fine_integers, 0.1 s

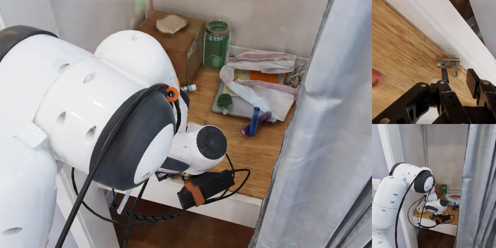R 534 84 33, 20 45 -87, -90 43 1, 30. Camera 59 -275 877, 56 37 -74, 55 -83 0
53370,8435,3326,-14373,22718,3877,3038

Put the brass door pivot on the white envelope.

53650,8744,2534,-14402,22651,3847,3020
